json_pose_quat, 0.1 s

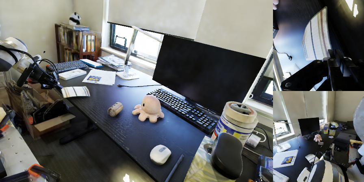R 413 360 35, 60 -57 -56, -39 40 -83, 9. Camera 43 -461 459, 73 53 -42, 64 -76 15
{"arm": {"position": [0.413, 0.360, 0.035], "rotation": [0.191, -0.337, 0.816, -0.429], "gripper": 0.009}}

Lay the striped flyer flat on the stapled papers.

{"arm": {"position": [0.407, 0.352, 0.103], "rotation": [0.178, -0.347, 0.818, -0.422], "gripper": 0.000}}
